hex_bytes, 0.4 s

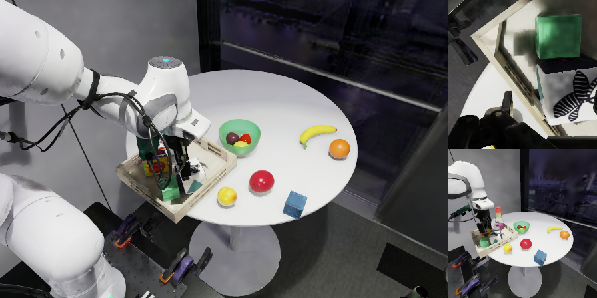R -117 641 567, 0 100 2, -29 -2 96, 80. Camera 773, 0 70 71, 100 0 0

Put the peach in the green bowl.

5F16E388F8037FD8A9148
